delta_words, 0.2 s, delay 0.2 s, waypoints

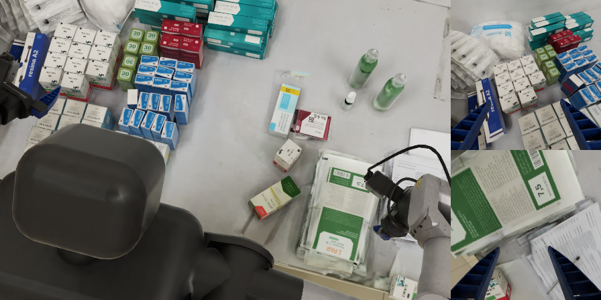R 367 1220 213, -10 99 11, 67 -2 75, 73. L -416 1109 497, 42 58 69, 85 1 -53, 102. Camera 1338, 0 96 29, 100 0 0

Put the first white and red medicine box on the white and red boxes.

R right 22 down 28 near 114 tipnear 6 ccw 16 tipright 7 open 1
